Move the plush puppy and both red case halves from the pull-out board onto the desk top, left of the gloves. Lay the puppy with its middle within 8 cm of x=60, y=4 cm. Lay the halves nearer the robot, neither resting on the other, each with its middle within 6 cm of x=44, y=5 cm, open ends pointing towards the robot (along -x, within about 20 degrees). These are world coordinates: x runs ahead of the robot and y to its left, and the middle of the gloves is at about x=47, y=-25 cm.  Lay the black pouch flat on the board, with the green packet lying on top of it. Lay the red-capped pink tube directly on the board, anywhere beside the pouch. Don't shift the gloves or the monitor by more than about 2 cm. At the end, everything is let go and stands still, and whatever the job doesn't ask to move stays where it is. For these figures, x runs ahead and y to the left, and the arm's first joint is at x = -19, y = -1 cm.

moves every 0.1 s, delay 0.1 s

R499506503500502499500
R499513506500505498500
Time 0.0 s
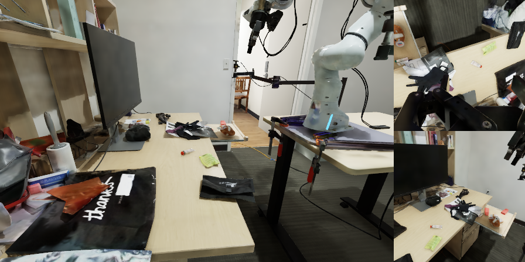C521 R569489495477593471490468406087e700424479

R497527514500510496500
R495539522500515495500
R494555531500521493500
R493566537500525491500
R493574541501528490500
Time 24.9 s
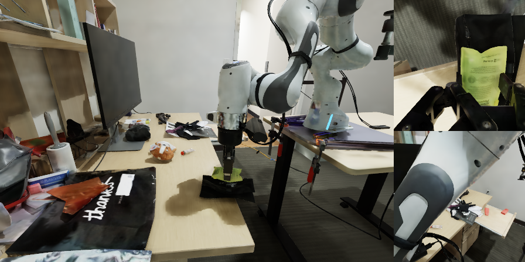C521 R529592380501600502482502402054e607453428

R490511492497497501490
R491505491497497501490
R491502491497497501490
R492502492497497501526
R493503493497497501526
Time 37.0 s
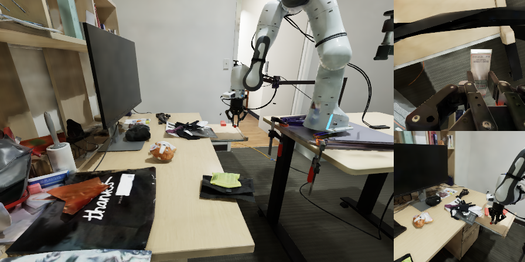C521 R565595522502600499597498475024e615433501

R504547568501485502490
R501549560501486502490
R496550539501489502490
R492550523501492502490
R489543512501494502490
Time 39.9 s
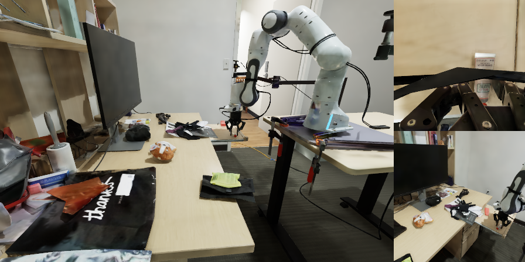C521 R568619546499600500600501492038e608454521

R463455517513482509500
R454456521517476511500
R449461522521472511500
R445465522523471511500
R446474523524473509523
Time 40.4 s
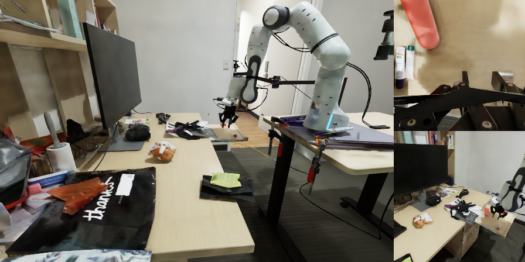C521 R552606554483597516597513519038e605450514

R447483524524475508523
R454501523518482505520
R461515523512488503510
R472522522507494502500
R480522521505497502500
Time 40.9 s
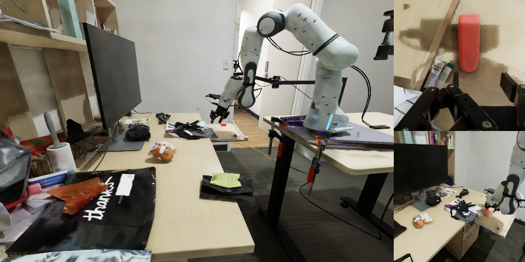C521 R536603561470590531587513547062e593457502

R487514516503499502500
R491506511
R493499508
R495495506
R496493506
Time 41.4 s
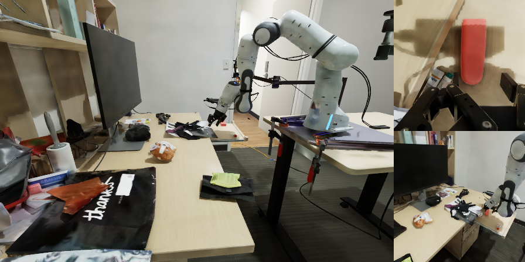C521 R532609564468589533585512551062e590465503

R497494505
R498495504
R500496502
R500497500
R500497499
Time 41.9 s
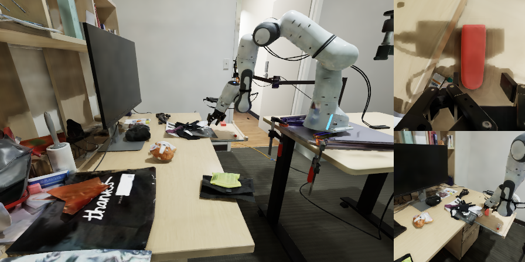C521 R532608566467588534586513550062e590465503

R501498498
R501498498
R501498498
R501498498
R501498497
R501499497
R502500498
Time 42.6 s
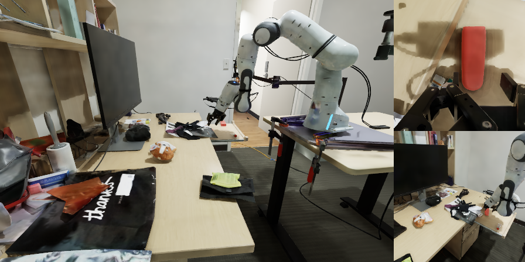C521 R531608566467588534586513549062e590465503

R503500498
R503500499
R502500499
hold
hold
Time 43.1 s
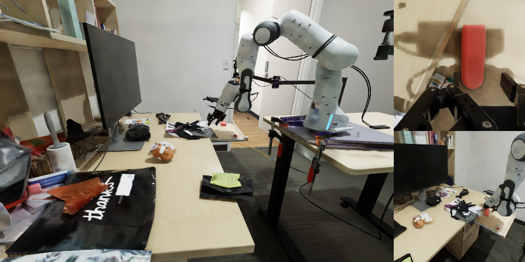C521 R532608566467588534586513549062e590465503

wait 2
R497506503
R495511506
R492517508
R489522511500499499500
R488526513
R488528513
R489528513
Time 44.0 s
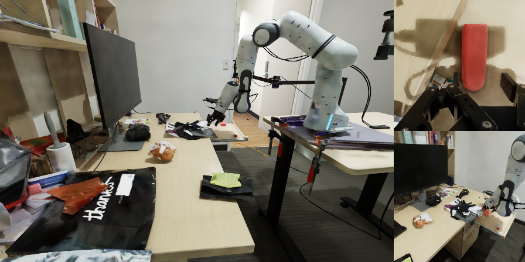C521 R531610566468589533586513549062e590467505

R489528512
R490523510
R491518508
R492514507
R493512506
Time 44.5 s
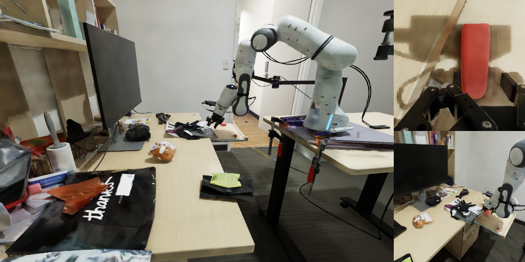C521 R529615568468589533586513550062e589472507

R494510505
R496507503
R498504502500500500460
R499501500500500500460
R500498499500500500460
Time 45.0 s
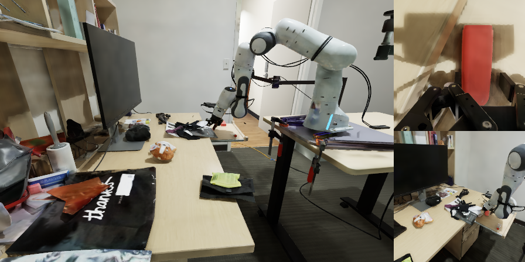C521 R528618570468588534586512550053e588475508

R501496498500500500460
R502497497500500500461
R502497497500500500461
R502497497500500500461
R502497497
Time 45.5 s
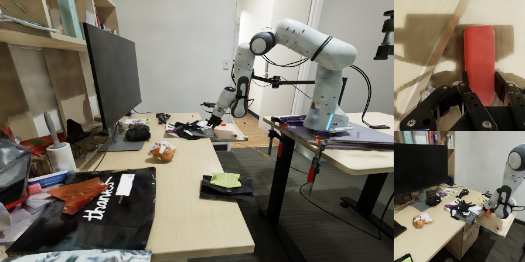C521 R527618570467588534586512550039e588475508

R502497497
R502497497
R502497497
R509491498
R516485498
R522472494
R525460489
R524454485
R522452481
R519457481
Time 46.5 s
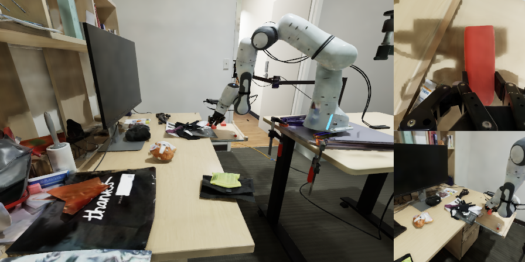C521 R533611569468588534586512550039e590468506

R517464483
R514475487
R511483492
R508489495
R506491497
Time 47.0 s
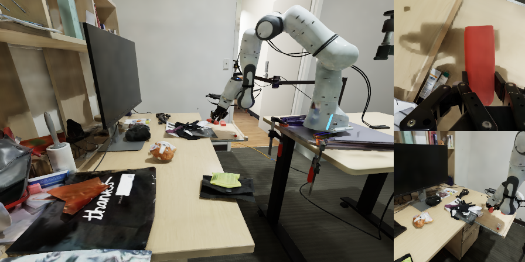C521 R536602565468589534586512549039e592459502

R504492498
R503492498
R503492498
R502494499
R501497499
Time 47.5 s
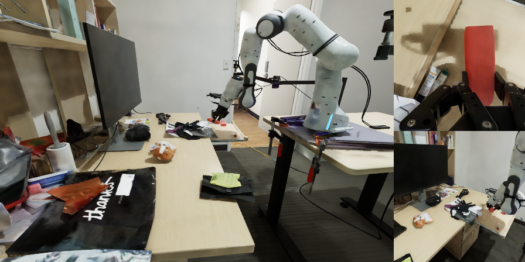C521 R537601565468588534586512550039e593458502

hold
hold
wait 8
R503489495
R507478490
R511463471497506499490
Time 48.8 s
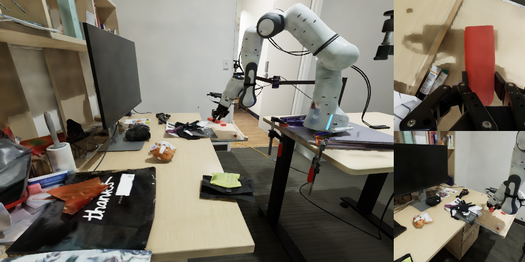C521 R537600564467588534585512550039e594455500

R513451453494512499490
R509451432490525498490
R507456418486536496490
R504464408485542495490
R502470405485545495490
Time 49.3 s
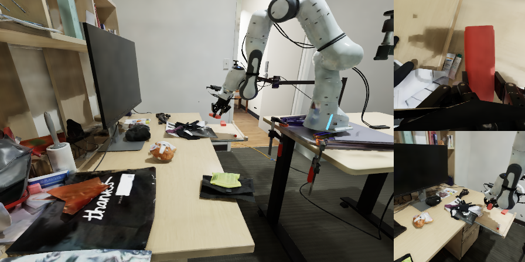C521 R536586547474591533594515531039e599442487

R503473408487547495490
R503475412489548495490
R500476414491549494490
R495477416493549494490
R486482417496549494490
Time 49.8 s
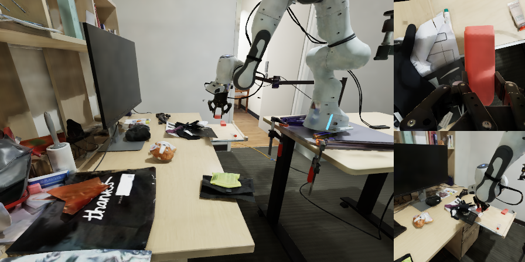C521 R535578512497596528596510476039e608433464

R480487418498548494490
R471497421501548493490
R463507424503548492490
R454522428506548491490
R448533431508547490490
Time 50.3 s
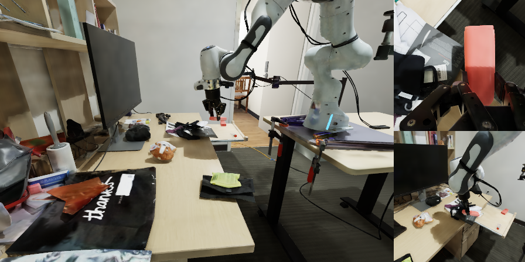C521 R527572482517596521568504426039e608437452

R445541434510545489490
R444545437511543488490
R457538454508531490490
R458538460507526492490
R461536461506524493490
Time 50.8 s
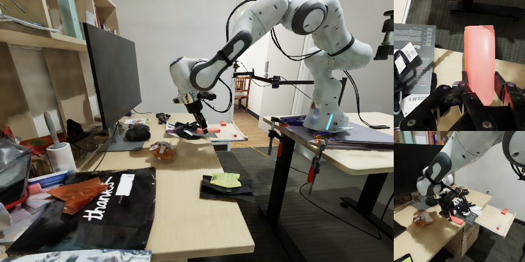C521 R512583462537591519525510404039e592461443

R472539469503518494490
R482544478501511496490
R491541486499507497490
R497534488499505497490
R499521488498505497490
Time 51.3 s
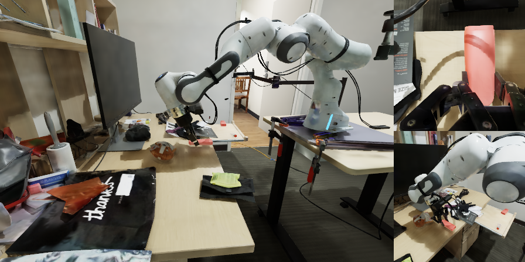C521 R504595456542589519512515402039e584482446

R499511488497504497490
R501504488497504497490
R502502488497505497490
R503502488497505497519
R504503489497505497519
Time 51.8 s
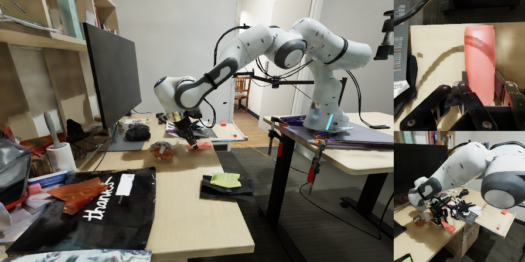C521 R503599456542589519511515402039e583487447

R502503491497503498519
R500503494498502499512
R499501496
R499500498
hold
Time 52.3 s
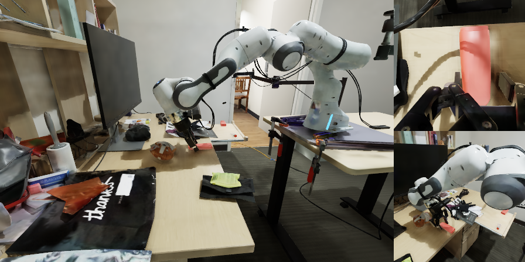C521 R504600454545588515508512401058e582489449

hold
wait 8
R501488500
R501477500
R507469483500501503500
R514464467500502505500
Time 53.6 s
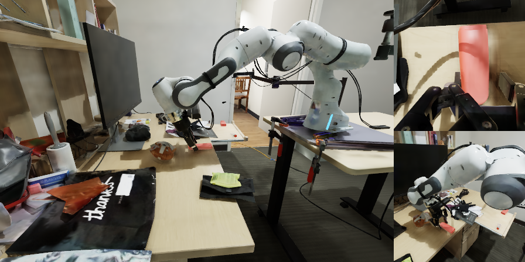C521 R503598453544589514508512401058e583487448

R524469446499503509500
R531477431499504513500
R537484424498505515500
R542488424497506515500
R543488427496507515529
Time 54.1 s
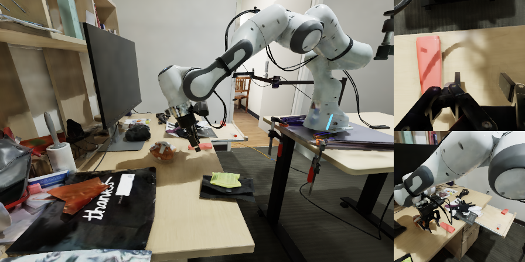C521 R507590430533594512503512401058e591473437

R542488430496507515529
R541487431495507515526
R539487431495507515516
R537487434495507514507
R534487438495506513500
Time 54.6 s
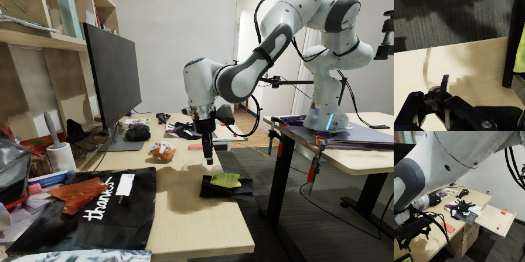C521 R518588400516598506493507401087e605460425

R529491448495505512500
R525494457496505511500
R518503474496504509500
R512510487497503507500
R507509498498502504500
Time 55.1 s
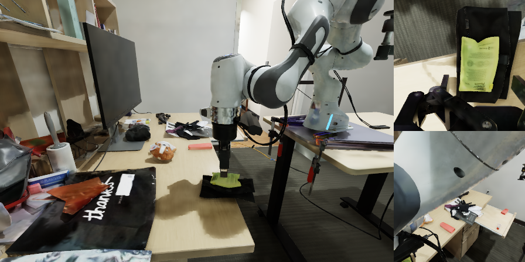C521 R526587379503600502486502401087e614456418

R503505503499501503500
R501501503
hold
hold
hold
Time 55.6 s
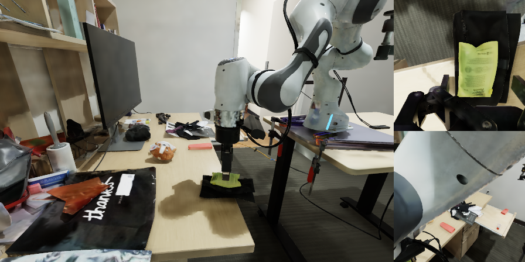C521 R527589379502600501485501401087e615456418

R502500501
R503499500
R503498499
R503497499
R502496500
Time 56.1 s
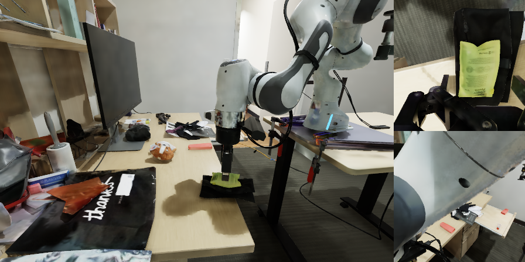C521 R527590379500600501485501401087e615456418

R501497500
hold
hold
hold
hold
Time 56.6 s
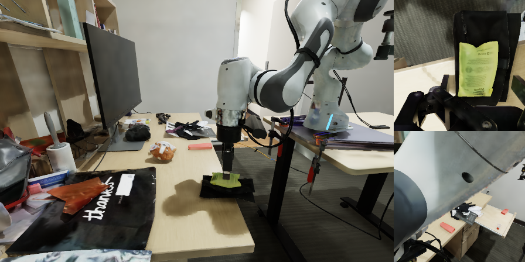C521 R527589379500600500485500401087e616455418

R500511501
R499521501500498500500
R499530501
R497537501
R496537502
R494533502
R492523500
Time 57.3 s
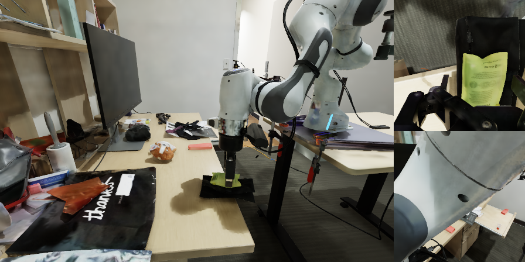C521 R530597380501600501486501401087e614458417

R491515498
R491510497
R491509497
R491510497
R491510497
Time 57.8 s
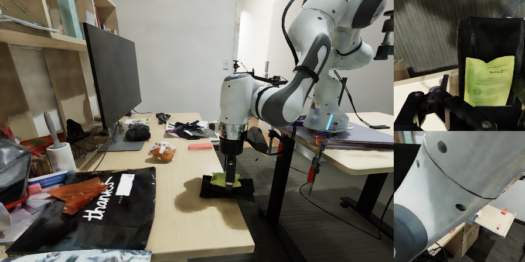C521 R530599381500600501486501401087e614460416

R491509498499499500460
R493508499500500500460
R496507500500500500460
R499505501501500500460
R501503501501500500460
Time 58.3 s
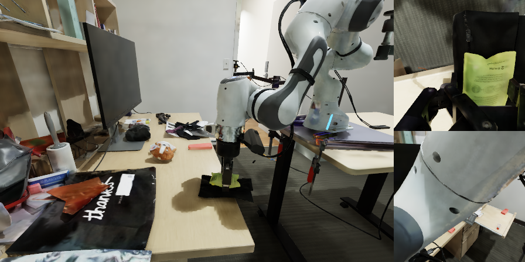C521 R527601380500600499486499401066e612462417

R502503501501500499460
R502503501501500499460
R502503501
R502503501
R502503501
R502503501
R502494501
R502485501
R503475501
R503465502
R504460502
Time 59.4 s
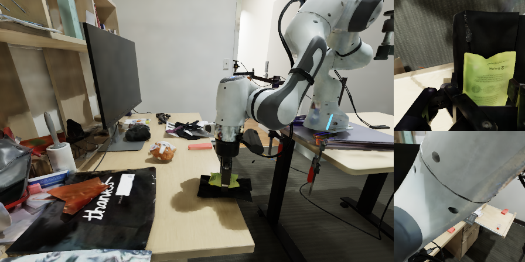C521 R526600379499600499486499401066e612461417

R507457503
R510464503
R512471505
R513478507503499498490
R513482508503499498490
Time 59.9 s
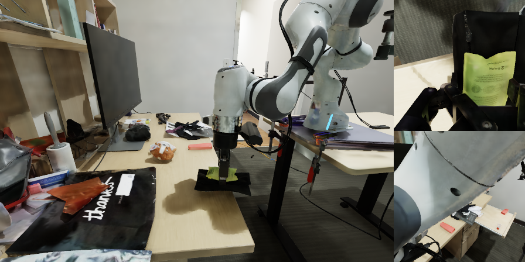C521 R524593378499600497486497401066e613458418

R513483509503499499490
R513483509503499499490
R512483507
R509485504
R506489502
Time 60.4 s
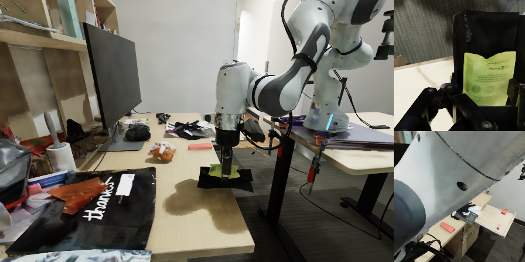C521 R527591380500600500488500401066e614456418

R502495501
hold
R498503500
R497504499
R497503498
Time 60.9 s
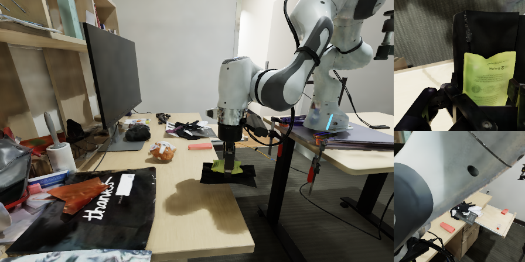C521 R529588381501600500487500401066e616453419

R497503498
R497503498
R497503498
R496503498
R497503498
R498501506500502500490
R500499514500504500490
R505496531500508500490
R510493548500511500490
R518487565499515501490
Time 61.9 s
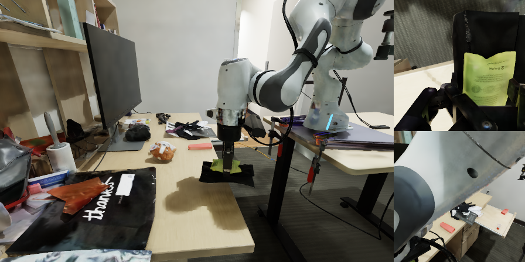C521 R528589385501600502482502402066e616452420

R524481576497517500490
R531476582496519500490
R534474584495520500490
R536474584495521500490
R537475582495521500490
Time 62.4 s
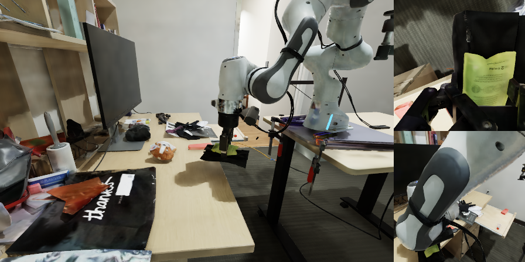C521 R533586414500600505463504407066e618442428

R537476581495521500490
R537476580495521501490
R536477579494521501490
R535477578494521501490
R533478577494521502490
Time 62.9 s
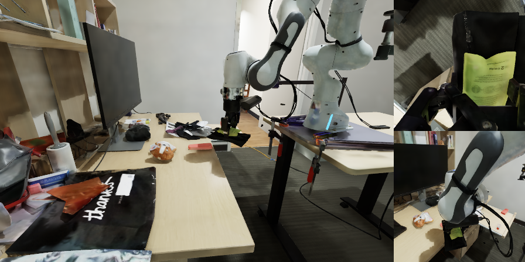C521 R542580447501600505440505420066e621431441

R532479577495520502490
R528482577495520502490
R525485577496519502490
R520490578496519502490
R515494579497519502490
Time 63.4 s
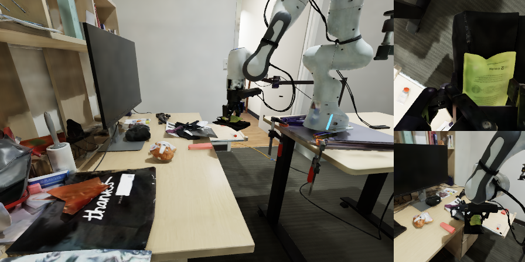C521 R551576479502600503421503439066e623425455

R509499580497518502490
R504503581497517503490
R496508582497517503490
R489514582498517502490
R484520582499517501490
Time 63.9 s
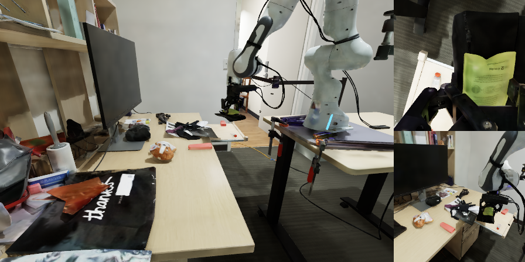C521 R554575511500600501408501461066e618426465

R482525581499517499490
R480531579498517499490
R479534578498517499490
R480546566498513500490
R482556555498510500490
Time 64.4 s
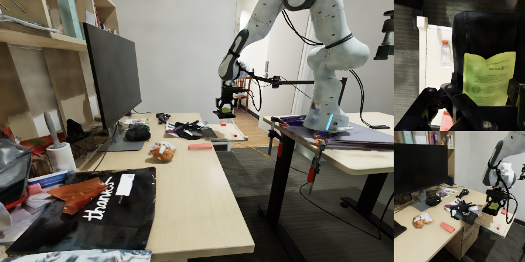C521 R551582542501600502401501485066e603437474

R485565534498505501490
R488569520497502501490
R490569509
R491565507
R491556507500499503490
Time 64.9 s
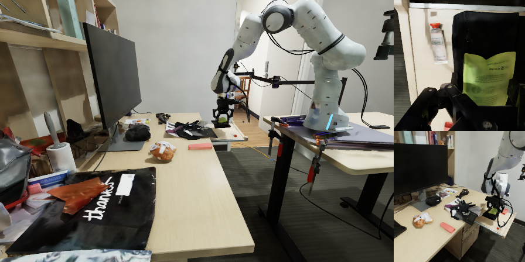C521 R549603552503600499400503492066e590454483

R492547507501499503490
R492536507501499503490
R492528507501499504490
R493517507500499504490
R494509507500499504490
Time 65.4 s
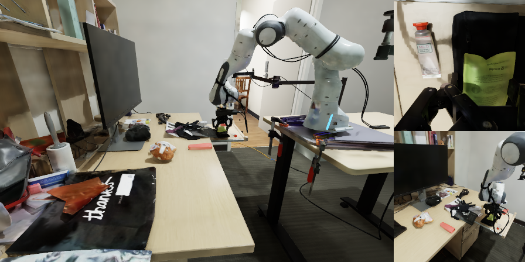C521 R548618552503600500400503492066e585466487

R496508505500499503490
R498508504500499503490
R498508504500499503516
R498508504500499503516
R499507503500499502516
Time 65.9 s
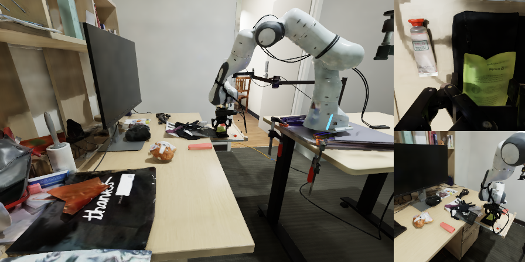C521 R547619553502600500400502492069e584467487

R499505503500499501509
R499501502
R498497501
R498496500
R500497499
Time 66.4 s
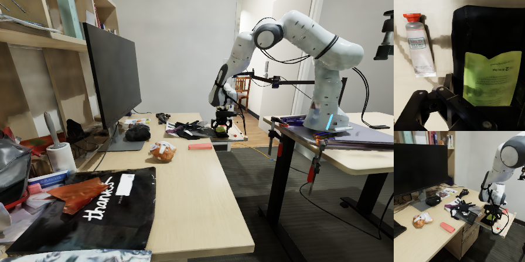C521 R547621554501600500400501491081e584469489

R501497499
R501497499
R501497499
R501497499
R501497499
R501497499
R501497499
R501497499
R501497499
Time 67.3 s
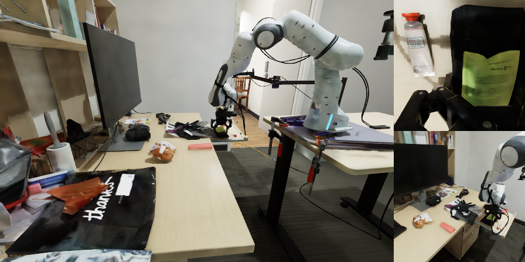C521 R546621554500600500400500491081e584469489

R502498499
R503499499
R503499499
R503499499
R502500499
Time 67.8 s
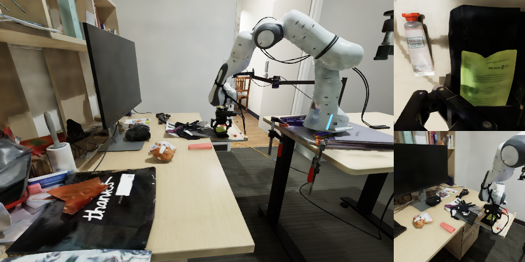C521 R546620554500600500400500491081e584468489

hold
hold
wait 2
R500488499
R500475499
R501452502
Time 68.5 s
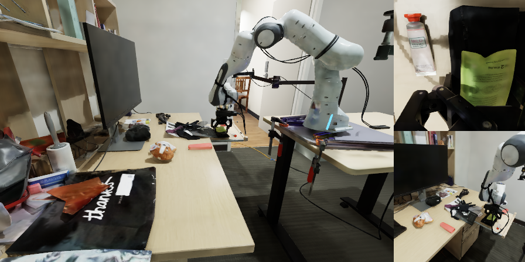C521 R547619554500600500400500491081e585467489

R502434503
R508440525505502499500
R513453546511505499500
R519480565517508499482
R521503579523508499482
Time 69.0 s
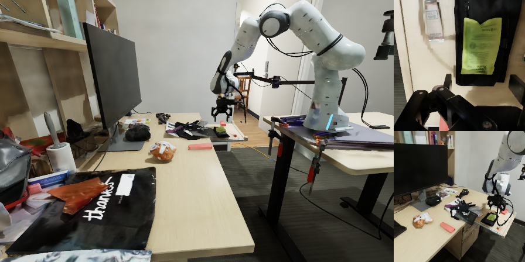C521 R548600564499600507400499492080e589457486

R519518583525508499486
R516526585526508499500
R509529578524507499500
R502529571522506501500
R495530555516504501500
